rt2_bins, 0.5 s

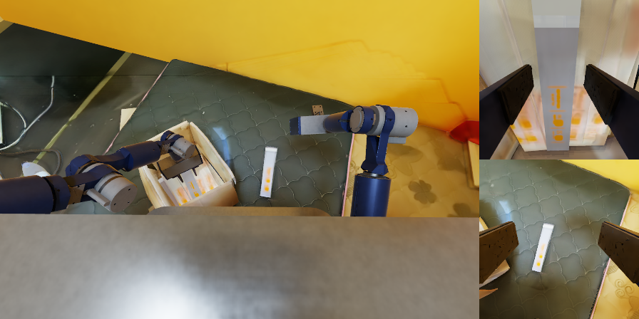R 534 -213 365, 54 3 -84, 7 -100 1, 86. L 494 220 51, 0 0 -100, 48 -88 1, 55. Base. Camera 119 -2 961, 45 0 -89, 1 -100 0

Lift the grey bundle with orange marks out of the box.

0 128 128 128 128 128 128 0 128 130 128 128 128 128 93 128 128 128
